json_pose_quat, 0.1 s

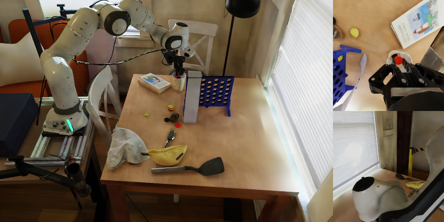R 578 386 105, -4 2 -100, -27 96 3, 31. Camera 457 -1002 1009, 2 76 -65, 100 -4 0
{"arm": {"position": [0.578, 0.386, 0.105], "rotation": [0.018, 0.136, -0.991, -0.013], "gripper": 0.031}}

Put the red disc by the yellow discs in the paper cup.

{"arm": {"position": [0.585, 0.388, 0.093], "rotation": [0.002, 0.132, -0.991, 0.002], "gripper": 0.012}}
